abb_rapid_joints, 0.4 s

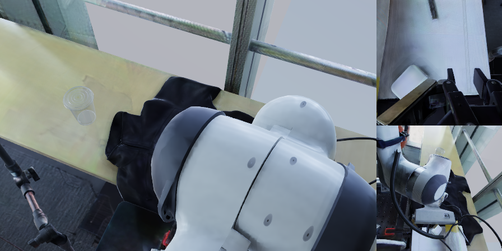R joints 1 23 -10 -141 -67 157 -36, 430 -117 79, 1 -44 -90, -100 -4 1, 31. Camera 54 -2 1036, 48 21 -85, 40 -92 0
MoveAbsJ [0.7,22.8,-10.0,-141.5,-67.5,156.7,-36.5], vmax, fine, tool0;
g_MoveTo 30.9;

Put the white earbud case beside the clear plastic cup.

MoveAbsJ [-2.4,22.7,-3.8,-134.0,-40.3,150.4,-36.7], vmax, fine, tool0;
g_MoveTo 61.1;
